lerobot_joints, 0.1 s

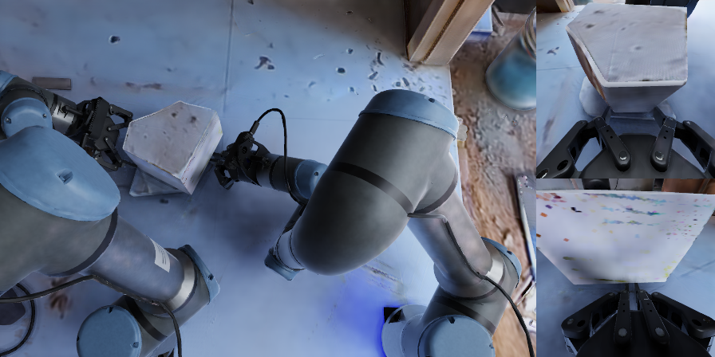R joints -31 -131 -131 48 96 -5, 404 165 26, 33 76 -56, 91 -41 0, 12. L joints -48 -103 -119 -82 65 146, 412 343 57, -10 -65 -75, -99 13 1, 82. Camera 74 16 973, 29 2 -96, 3 -100 -1
{"right_j1.pos": -30.9, "right_j2.pos": -131.3, "right_j3.pos": -131.0, "right_j4.pos": 47.8, "right_j5.pos": 96.0, "right_j6.pos": -4.8, "right_grip.pos": 13, "left_j1.pos": -48.0, "left_j2.pos": -103.0, "left_j3.pos": -119.2, "left_j4.pos": -81.5, "left_j5.pos": 65.2, "left_j6.pos": 145.7, "left_grip.pos": 94}

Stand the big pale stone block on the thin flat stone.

{"right_j1.pos": -30.6, "right_j2.pos": -131.4, "right_j3.pos": -130.5, "right_j4.pos": 48.2, "right_j5.pos": 95.8, "right_j6.pos": -4.6, "right_grip.pos": 14, "left_j1.pos": -47.8, "left_j2.pos": -103.1, "left_j3.pos": -119.1, "left_j4.pos": -81.9, "left_j5.pos": 65.2, "left_j6.pos": 146.0, "left_grip.pos": 83}
